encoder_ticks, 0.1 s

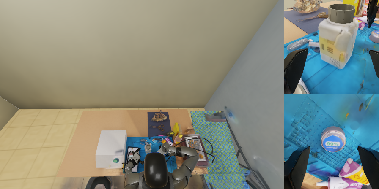R joints -72 -56 79 -31 -8 38 71, 212 -102 49, -2 0 -100, 76 65 -2, 64. L joints 19 9 4 -23 -2 -1 -46, 210 67 58, 69 -70 -17, -71 -70 1, 82. Camera -54 64 1114, 66 2 -75, 1 -100 -1
1228,1410,2942,1700,1959,2479,2851,64,2260,2154,2098,1786,2022,2036,1523,82

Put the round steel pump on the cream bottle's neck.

1252,1431,2966,1734,1935,2473,2821,63,2260,2154,2098,1786,2022,2036,1523,82
